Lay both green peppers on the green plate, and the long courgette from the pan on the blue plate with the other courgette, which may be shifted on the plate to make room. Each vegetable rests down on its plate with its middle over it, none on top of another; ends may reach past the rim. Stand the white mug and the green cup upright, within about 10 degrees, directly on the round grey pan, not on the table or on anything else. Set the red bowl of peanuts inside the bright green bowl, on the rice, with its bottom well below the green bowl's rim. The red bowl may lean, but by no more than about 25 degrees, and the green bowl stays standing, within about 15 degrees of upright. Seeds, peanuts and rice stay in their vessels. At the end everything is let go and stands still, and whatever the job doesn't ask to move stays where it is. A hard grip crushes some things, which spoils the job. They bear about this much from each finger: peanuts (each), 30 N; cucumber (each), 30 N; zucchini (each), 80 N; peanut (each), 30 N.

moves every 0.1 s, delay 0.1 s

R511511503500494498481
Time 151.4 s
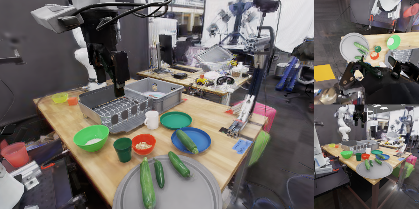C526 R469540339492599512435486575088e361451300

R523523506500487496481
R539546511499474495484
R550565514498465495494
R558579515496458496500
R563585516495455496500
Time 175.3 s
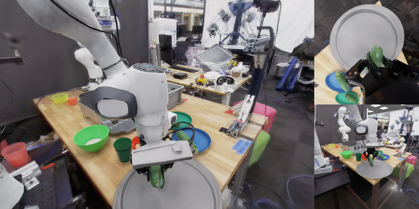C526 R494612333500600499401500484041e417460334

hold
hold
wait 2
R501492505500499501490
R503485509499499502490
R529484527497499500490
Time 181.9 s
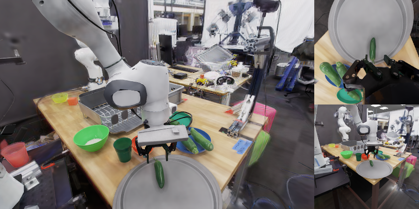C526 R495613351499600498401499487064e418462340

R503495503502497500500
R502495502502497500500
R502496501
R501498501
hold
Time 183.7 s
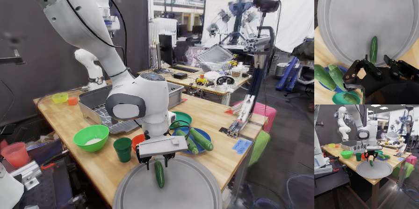C526 R495622352499600501401499485064e424467341

R505513499499500500500
R505507500
R506504501
R506504501
R506504501
R506504501499500499467
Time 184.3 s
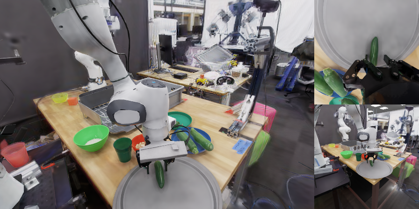C526 R494627352499600500401499485064e428470342

R506504501499500499467
R506504501499500499470
R505504500499500499481
R503504500499500499491
R502503500
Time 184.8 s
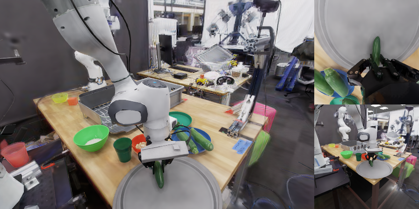C526 R495627352499600500401499485031e428470342

R502503499
R502503499
R502503499
R502503499
R502503499
R502503499
R498489499499500500500
R494475498499500502500
R496454504
R498434511
R504438523500501500500
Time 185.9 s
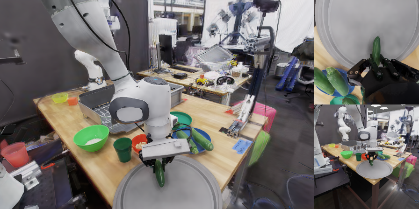C526 R496623352499600499401498484031e426469342

R507450531501501499500
R502469523
R496485511
R493492501
R493494496
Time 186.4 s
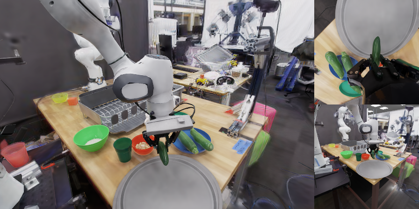C526 R500610361501600501401501483031e419463341

R493494496
R493494497
R494493498
R495493500
R497493501
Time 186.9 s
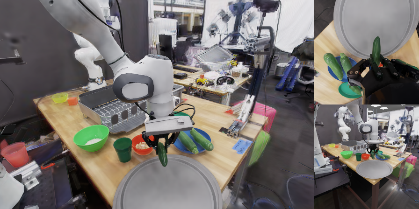C526 R499610360499600499401499484031e419463341

R497495501
R497498500
R497500499
R498501499
R499501499
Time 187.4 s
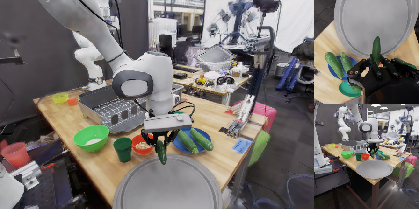C526 R499609360499600500401499485031e418462341

hold
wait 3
R506501513500499499500
R511501526501498498500
R522501552501496497500
R532503574501494496500
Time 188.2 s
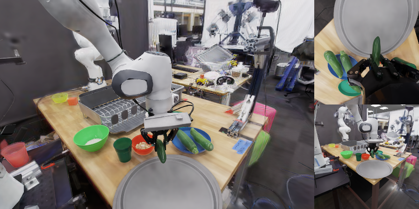C526 R498608362499600500401499484031e417462341

R539507589501492497500
R542512595501492498500
R544516595500492498500
R546518593500492498500
R547519593500492498500
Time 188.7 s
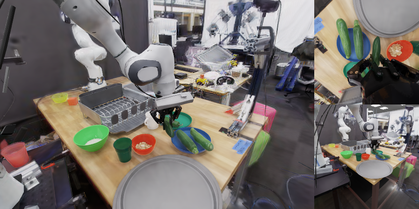C526 R507605392505600503404506474031e420468350

R548519594500492498500
R548519596501492498500
R548519597501492498500
R545533586501494498500
R543547575502495497500
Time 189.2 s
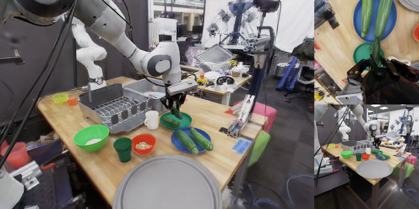C526 R521605429510599505408511463031e428486364

R534560551502497498500
R527568532
R519559517
R514547510
R511532507
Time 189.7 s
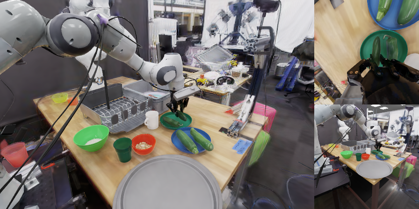C526 R528621444513599506410514459031e434508372

R509522505
R503516501501501502500
R497513496500501503500
R496513496500501504500
R496513496500501504500
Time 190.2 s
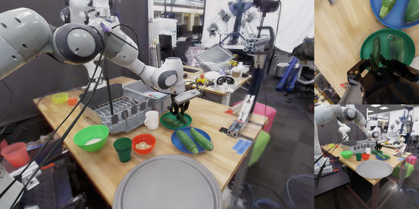C526 R529625444513599506410514459031e435513373

R497512497500501503500
R498512498
R498511498501501503508
R499511499501501502508
R500509500501500502506
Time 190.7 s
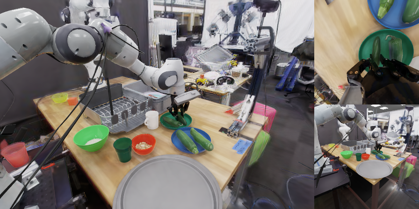C526 R529626443512599505410512459033e435513373

R501505502
R502502503
R501502503
R501502502
R500502501
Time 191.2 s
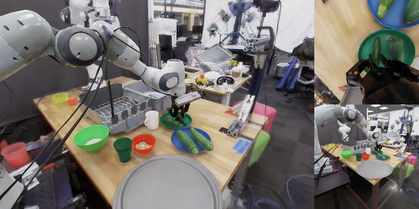C526 R529627443510599506409511460039e436515372

hold
hold
R499502500
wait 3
R493490496499500501500
R487479491498500502500
R474459487498505504500
R462439483497510505500
R445429479498521507500
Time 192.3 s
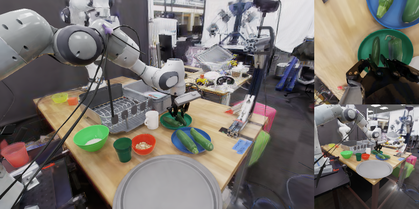C526 R527625443509599505409510461039e435511372

R431427475498530509500
R419435468497536511500
R412443462497539512500
R427464464497531510500
R444483468498522507500
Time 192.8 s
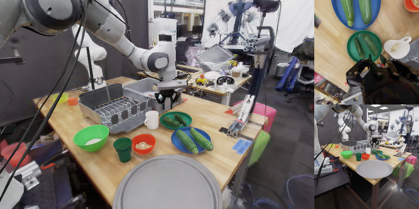C526 R508605439500600501400500492039e426490369

R464493474499514505500
R478496479499510503500
R488494485500507501500
R492490490501506500500
R493488492501505499500
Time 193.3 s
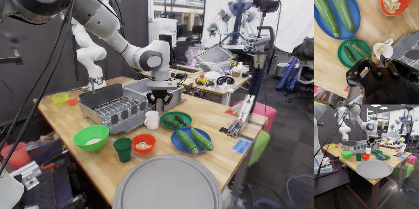C526 R499605434494600499400494504039e422482367

R493488493501505499500
R493489493501504499500
R492494494
R493499494
R496504496
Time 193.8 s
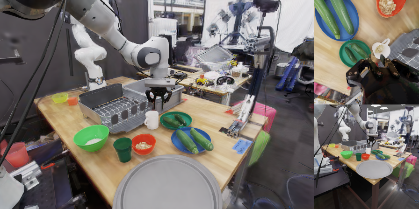C526 R498601433495600500400495508039e420479366

R499505498
R501504500
R502502502
R503501502
R503501503
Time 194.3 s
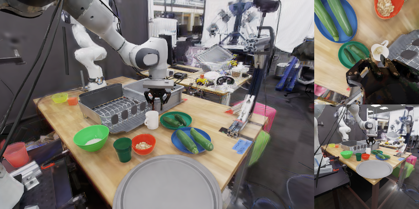C526 R496602431495600500401495508039e419478366

R503501502
R503501502
R503501502
R503501502
R502501502
R502502502
R501502501
R501502500
hold
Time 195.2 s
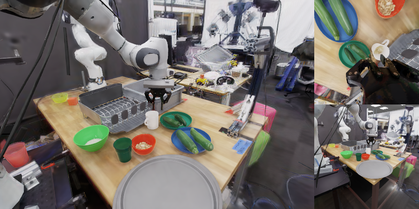C526 R497602432495600500400495508039e419478366

hold
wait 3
R503511501501500499500
R506523504502500498500
R506532504502500498500
R504537504
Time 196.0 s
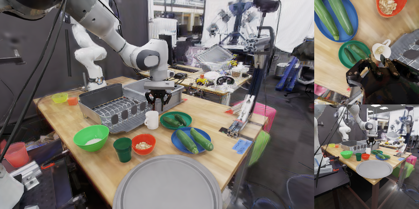C526 R498605432496600500400496508039e420480367

R503532504
R502524505
R498513502502499501500
R494505499501499502500
R494500499
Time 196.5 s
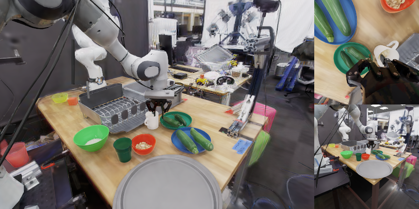C526 R498615432496600499400496509039e422485370

R495499499
R495499499501499502461
R495499499501499502461
R495499499501499502464
R496499499501499502475
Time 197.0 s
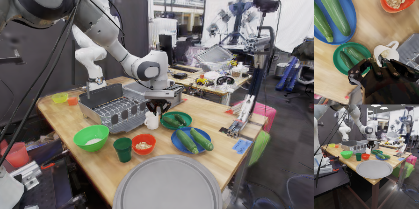C526 R497615432496600499400496509025e422485370

R496498499501499501485
R497498498501500501495
R493484495499500501500
R490470492498500502500
R492449486
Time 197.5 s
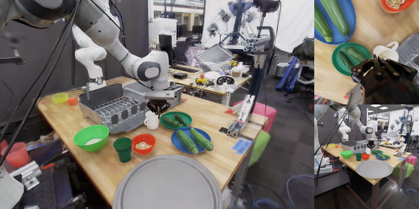C526 R496615431494600500401494508004e422484368

R496433481
R505443474500500499496
R511459468500500497496
R509480472499500497496
R504494480498500498496
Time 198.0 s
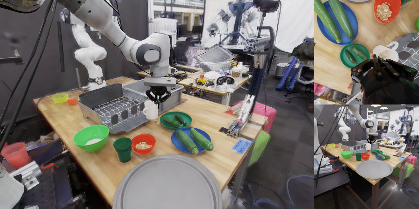C526 R498597427492600502401492508004e419475362

R501500489498499498496
R500501495498499497496
R502499497498499497496
R503498498498499497496
R503497499499500497496
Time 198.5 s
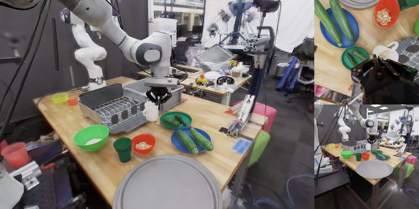C526 R498597423492600501401492508004e419473360

R502498500
R502498499
hold
hold
hold
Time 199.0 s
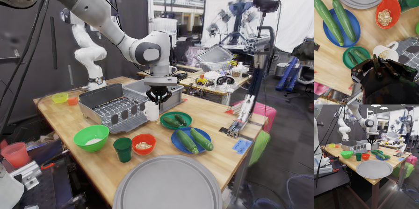C526 R498596423494600500400494507004e418473360

hold
hold
hold
hold
R503501487
R506501473
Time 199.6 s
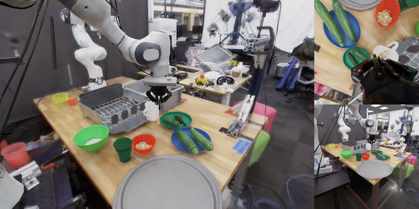C526 R498596422494600500401494508004e418472360

R512501445
R516501422
R519499406
R519498399502497501496
R517498400502497501496
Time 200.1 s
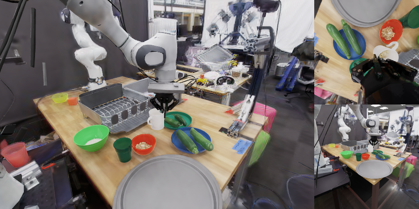C526 R505598400495600499401495511004e419469354

R515498404502497501496
R514500408502497500496
R515501411502497500496
R516514425503497499496
R517527439503497499496
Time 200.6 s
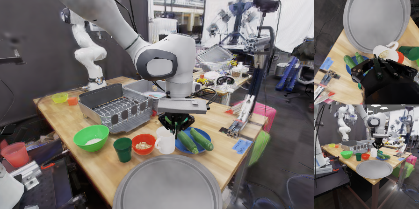C526 R513598365495600498401495511004e421465342

R515538464503497498496
R515546483503497498496
R512543498503497499496
R509538505503497500496
R509527506503498500496
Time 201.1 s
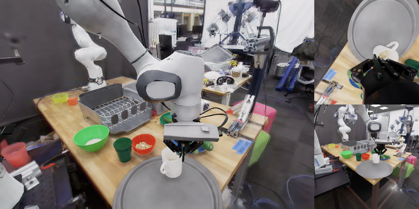C526 R517607347498600498401498510004e427468339

R510519505503498500496
R506512503503498502496
R501508502503498503496
R502506502503498503496
R502506502503498503496
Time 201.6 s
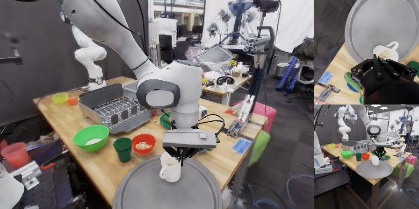C526 R516613348497600498400497509004e429471340

R502506503503498503496
R502506503503499503496
R502506503503499503536
R503505502503499503536
R504503502502499502534
R504502501501499501524
R502502502500500500514
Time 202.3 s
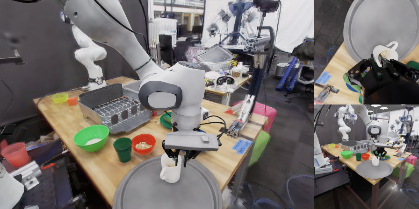C526 R516615348495600500400495508030e431472340

R500501502500500500505
hold
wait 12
R495485499499500501500
R491470498499500503500
R485455507499504504500
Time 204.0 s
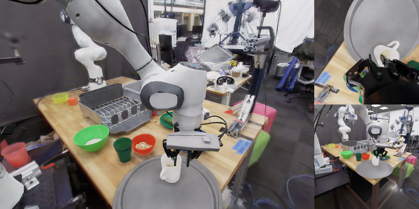C526 R516615348494600501400494508040e431472340

R480443515500507503500
R469456535501518504500
R458474550502528506500
R443497562502535508500
R434513568502538510500
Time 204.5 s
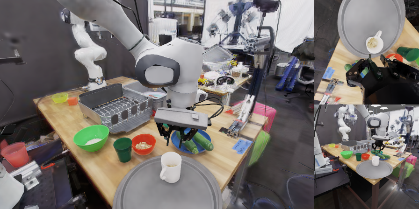C526 R509600359489599505404488526040e422465339

R445523552502530509500
R461526534501522506500
R482519513500513502500
R496512501499508499500
R503507498499505498500
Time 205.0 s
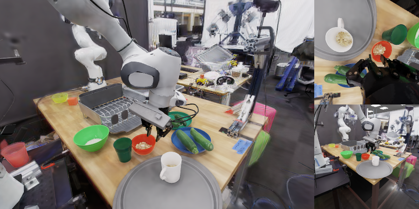C526 R491606376481597512418477553040e418463343

R504505499499503498500
R504505499
R504505499
R503505499
R502504500
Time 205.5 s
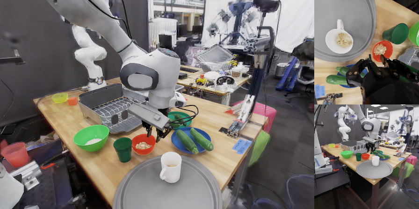C526 R492606375482598512419478555040e418464343

R501503500
hold
hold
hold
hold
